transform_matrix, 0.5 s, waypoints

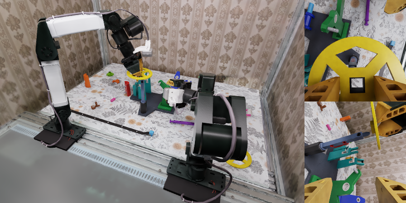R 225 -119 196, 36 92 -15, 34 3 94, 52. L 249 27 246, 11 -44 -89, -96 -29 3, 40. Camera -405 -304 598, 76 31 -58, 38 -92 0
right matrix: -0.870 0.339 0.357 0.225 0.388 0.026 0.921 -0.119 0.303 0.941 -0.154 0.196; gripper: 0.052
left matrix: 0.274 -0.956 0.108 0.249 -0.851 -0.293 -0.436 0.027 0.449 0.028 -0.893 0.246; gripper: 0.040

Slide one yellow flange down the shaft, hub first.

right matrix: -0.941 0.038 0.336 0.232 0.338 0.084 0.937 -0.092 0.007 0.996 -0.092 0.186; gripper: 0.054
left matrix: 0.256 -0.957 0.140 0.256 -0.834 -0.291 -0.469 0.019 0.489 0.003 -0.872 0.251; gripper: 0.000
